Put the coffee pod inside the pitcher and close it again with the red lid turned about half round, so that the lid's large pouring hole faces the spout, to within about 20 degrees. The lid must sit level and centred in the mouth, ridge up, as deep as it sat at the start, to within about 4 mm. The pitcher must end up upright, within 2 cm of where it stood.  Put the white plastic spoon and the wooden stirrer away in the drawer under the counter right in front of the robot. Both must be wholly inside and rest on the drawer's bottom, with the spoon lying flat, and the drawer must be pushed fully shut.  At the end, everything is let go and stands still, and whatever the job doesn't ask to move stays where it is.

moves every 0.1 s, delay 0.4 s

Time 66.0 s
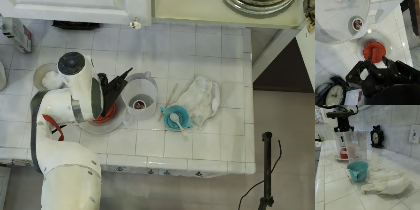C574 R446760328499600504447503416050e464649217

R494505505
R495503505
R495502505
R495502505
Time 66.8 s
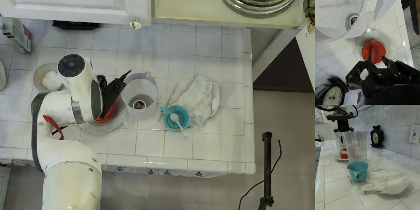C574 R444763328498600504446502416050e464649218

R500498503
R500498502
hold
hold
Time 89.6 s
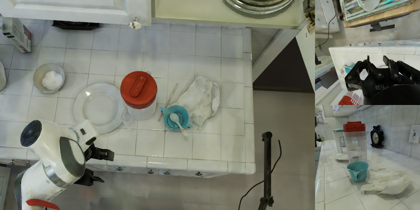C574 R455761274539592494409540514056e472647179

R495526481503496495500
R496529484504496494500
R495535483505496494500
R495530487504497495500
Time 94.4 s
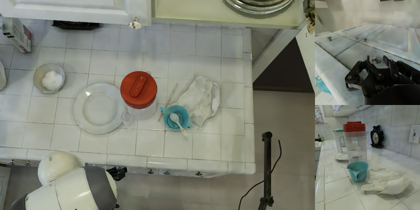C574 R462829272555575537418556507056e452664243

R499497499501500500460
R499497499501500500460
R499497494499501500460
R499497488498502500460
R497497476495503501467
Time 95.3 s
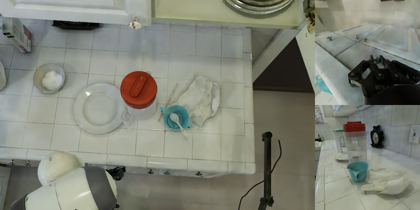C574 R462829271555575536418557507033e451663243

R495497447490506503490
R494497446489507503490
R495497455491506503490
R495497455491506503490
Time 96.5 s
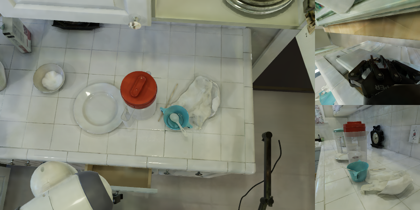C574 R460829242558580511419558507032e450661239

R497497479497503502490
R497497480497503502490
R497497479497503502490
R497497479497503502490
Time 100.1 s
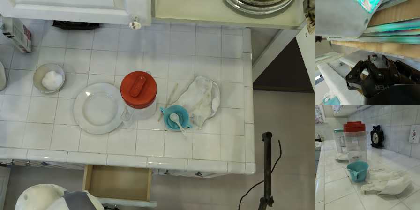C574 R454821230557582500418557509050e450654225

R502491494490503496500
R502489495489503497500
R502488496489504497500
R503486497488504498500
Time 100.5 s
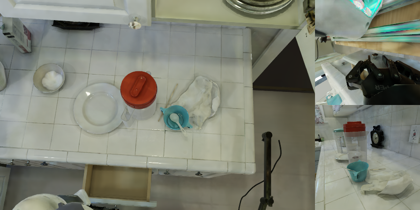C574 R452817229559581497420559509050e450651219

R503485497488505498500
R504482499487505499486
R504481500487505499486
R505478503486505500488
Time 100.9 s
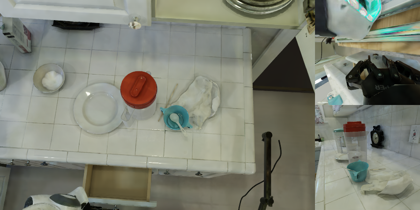C574 R451813229559580490420560509050e451649212

R506475505486505501500
R509471510485505503500
R512468515485506505500
R522461524484505508500
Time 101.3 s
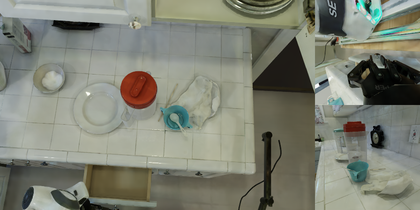C574 R451808229557580482420559510036e453648204

R531456532484504510500
R541454538484502511500
R547454542485501512500
R547461538487499510500
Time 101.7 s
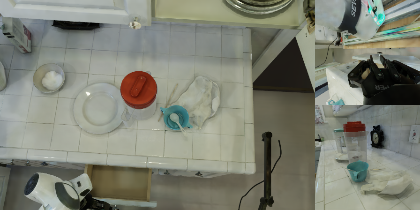C574 R453799233552581473418556509035e457646193

R547468535488498508500
R546474531488497506500
R538483522489498503500
R539485522489497502500
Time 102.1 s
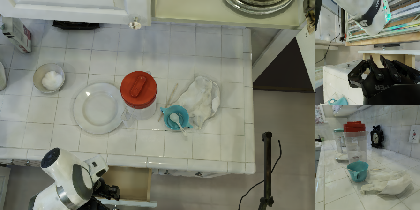C574 R463784246539586466410543505035e461647182

R542486523489497502500
R547484526488497503500
R542489521489498502500
R544491522488498502500
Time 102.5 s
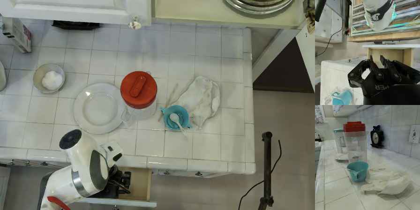C574 R470777253533588466407536502035e462647180

R546493524487497502500
R551492528487497503500
R545497522487499501500
R547499523486499501500
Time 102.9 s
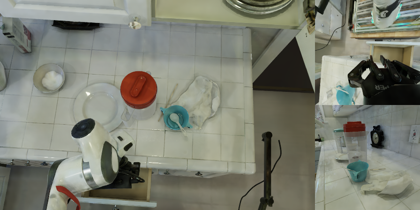C574 R477771260529590467405530497035e463647181

R550500525486497502500
R545503521486498501500
R550502524486498501500
R553503526486497501500
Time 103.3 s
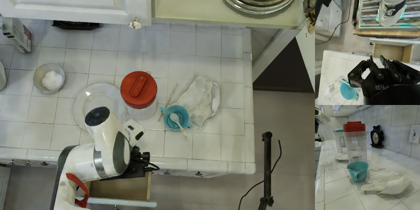C574 R485766268525591467403524492035e465646185

R557503529485496502500
R560505532485496503500
R561507534484496503500
R562510535484495503500
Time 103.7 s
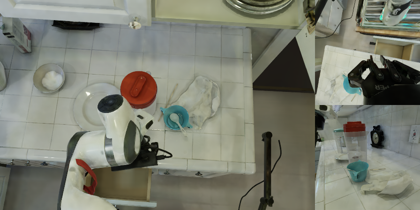C574 R490762274523591467403520487035e466646190

R554514527484497501500
R554518528484497501500
R553521527484496501500
R553522527484496501500
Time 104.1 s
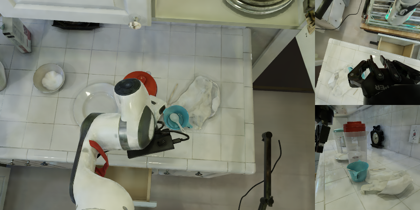C574 R500758283520592466403514480035e468646199

R551523524484497501500
R545525515485499500500
R541527512485500499500
R538528509486500499500
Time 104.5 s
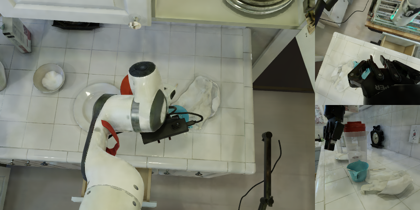C574 R507756292519592464404509472035e470647209

R537528507486500499500
R537529505487500499500
R537529504487501498500
R536529502487501498500
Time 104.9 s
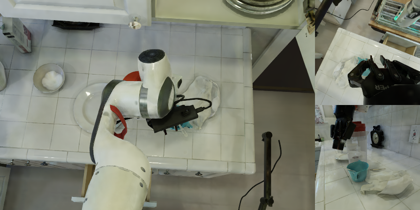C574 R512755299518591462406506467035e472649217

R536529502487501498500
R536530501487501498500
R535530499487502498500
R534530496487503498500
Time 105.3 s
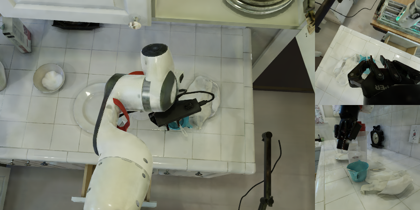C574 R514756303518591462407504464035e473651221

R532529494488503497500
R531529493488503497500
R530528492488503497500
R530528492488503497500
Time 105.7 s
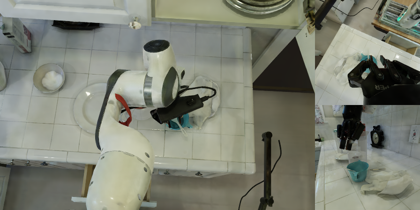C574 R516756305518590461407503463035e474652224

R527529494489503497500
R519529497491502498500
R509528498492501500500
R501526498494500500500
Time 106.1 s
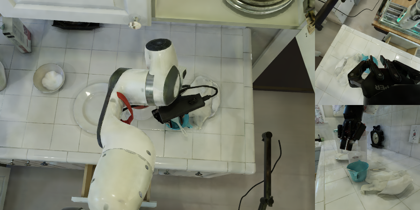C574 R519756304519589458407503464035e475653226

R498521497495499501500
R497514497497499500500
R496506498
R496500499
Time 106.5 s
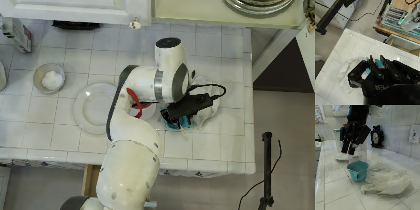C574 R524759304519587454406503466035e477655230

R497496500
R498496499
R499497498
R499497497
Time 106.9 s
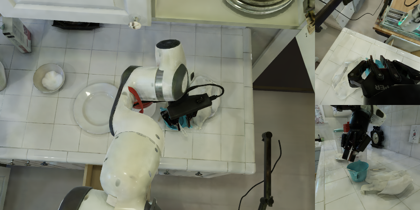C574 R524764303519585450406501465035e477657234

R499498496
R499499496
R499500496
R499501496
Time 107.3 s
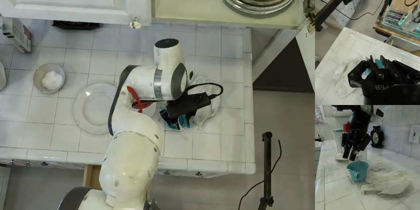C574 R524763304520585451407501465035e477657234

R500502497
R500502498
hold
hold
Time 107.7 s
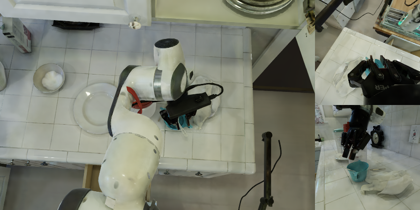C574 R523763304520585451406501465035e477656233

R501500502
R501500502
R501500502
R501501502
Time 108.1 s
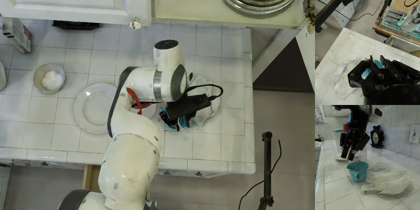C574 R523763303519585451406501465035e477656233

R501501502
R501501502
R501501502
R503505501
R506510499
R507515496
R507518494
R505518493
R504516494
R503512497
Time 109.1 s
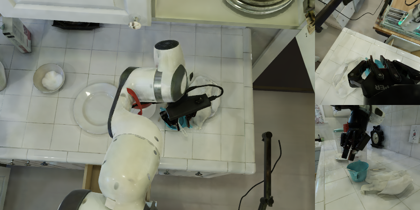C574 R524764303520585452406502465035e477656233

R503511498
R503511498
R504512497
R504512496
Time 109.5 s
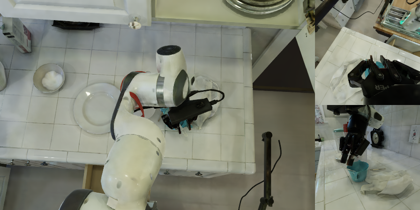C574 R525767301520585452406502465035e477656233

R504510497
R503508499
R502506500
R502505501
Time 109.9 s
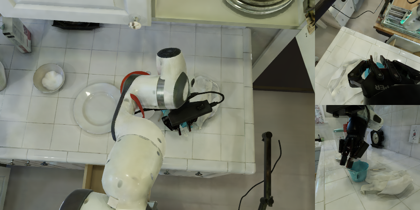C574 R525770300520585452406502465035e478656233

R502504501
R502504501
R502504501
R502504501
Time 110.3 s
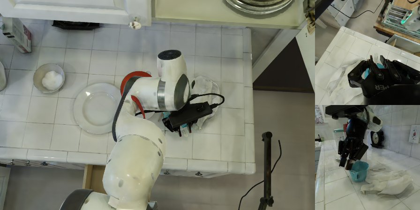C574 R526771299520585452406502465035e478656233

R501502501
hold
R500499502
R500498502
R500498502
R500498502
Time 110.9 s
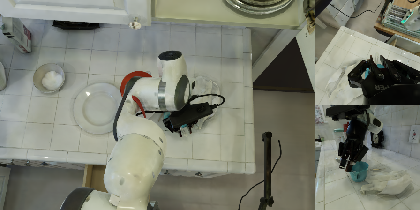C574 R526772299519585451406501465035e478657233

hold
hold
hold
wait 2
R499500499499501501465
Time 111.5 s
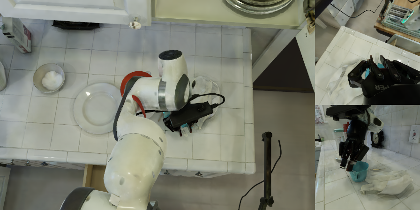C574 R526772299520585452406502465035e478657233

R499500499499501501465
R499500499499501501467
R499499499499501501478
R499499499500501501488
R499500499500501501488
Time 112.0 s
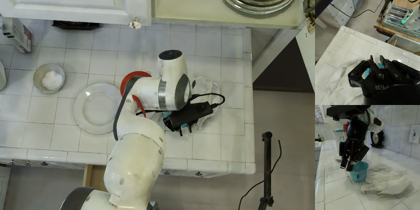C574 R526772300520585452406502465028e478657233

R498500499500501501488
R498500499
R498500500
R498500500
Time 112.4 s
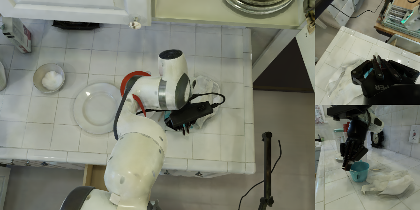C574 R527772299520585451406502465012e478657234

hold
R499489496499500500490
R500478492
R500468491498500500490
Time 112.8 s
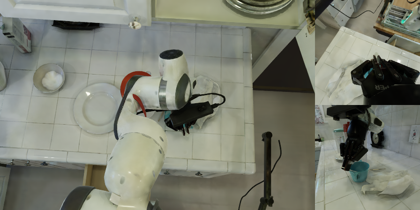C574 R526771299519585451406501466012e478657234

R500462490
R501458491
R501458491
R499464488502498500490
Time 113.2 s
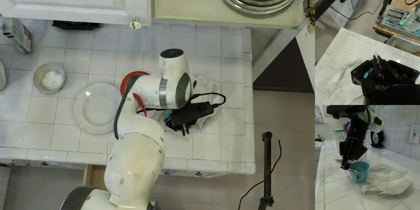C574 R526768298518584449406500467012e478656233

R497471485
R489482474503501498490
R481491463503503497490
R480497462503504496490
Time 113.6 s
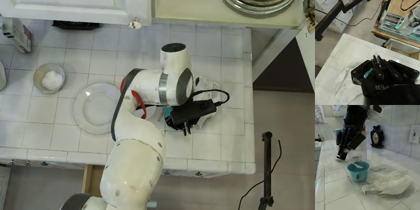C574 R526758297518584448405501469012e477654229

R476500458504506495490
R473502457505507494490
R470505454506508493490
R477505464506506494490
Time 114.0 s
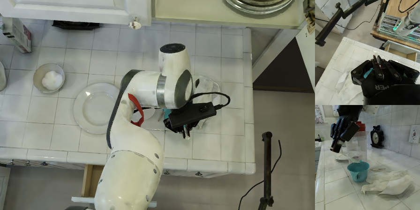C574 R523753291517584448404502472012e475651222

R474505465507507494490
R471504466507509493490
R465505463507510493490
R471504471507508494490
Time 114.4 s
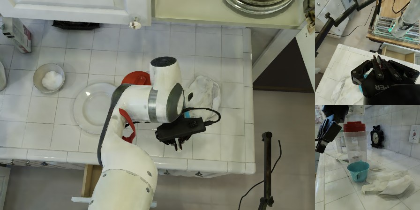C574 R517753281517583447402506479012e473649214

R469505470506508494490
R468505470506510493490
R463507467506512492490
R470506472505510493490
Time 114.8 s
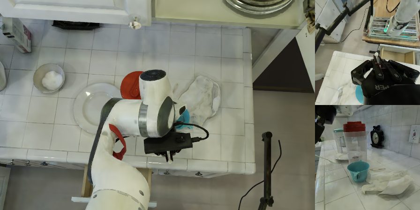C574 R508754271516583447401512490012e470647204

R470508470504510493490
R470510468504511493490
R467513464503512493490
R473511470503509494490
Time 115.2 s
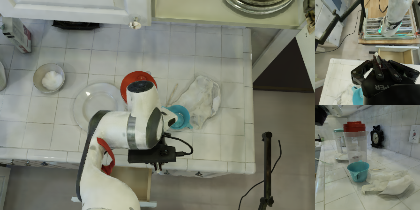C574 R499755264515583447402518501012e468646196

R473514469503509493490
R473517468503510493490
R470521465503511492490
R477518472503508493490
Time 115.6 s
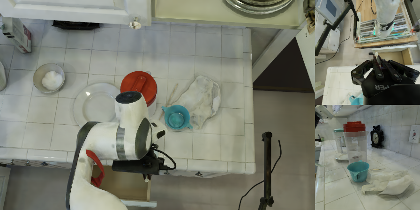C574 R491758258513583445403522511012e467646191

R477522473504508493490
R476525474504509494490
R473529472504510494490
R480524477504507495490
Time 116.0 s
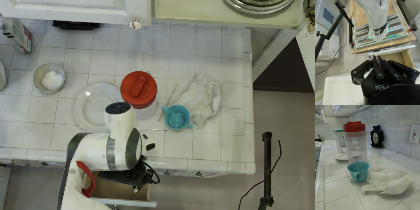C574 R481762248512581442407529521012e465646186

R479527479504507495490
R478530481504508495490
R474535481505509495490
R481529485504507495490
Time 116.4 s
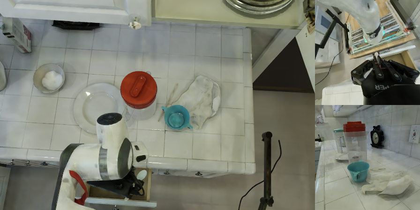C574 R474768243510580441410532528012e464646184

R483534490504506496490
R484539496504506496490
R487536498503505497490
R490541504504504498490
